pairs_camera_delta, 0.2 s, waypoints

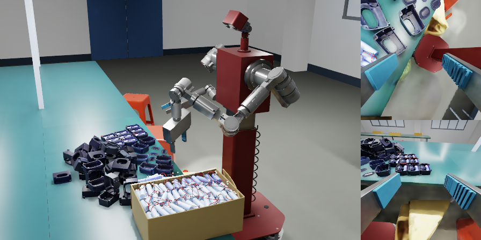R -86 -65 2277, -88 43 -20, -36 -34 87, 74. L -8 113 1736, 4 72 69, 61 -57 55, 74. Camera 840, 0 -94 -34

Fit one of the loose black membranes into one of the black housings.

R: position x=+1 y=+1 z=+2 rotation rx=+0.0 ry=+0.0 rz=-0.1 | L: position x=-20 y=-1 z=+42 rotation rx=+4.3 ry=+7.5 rz=+8.5
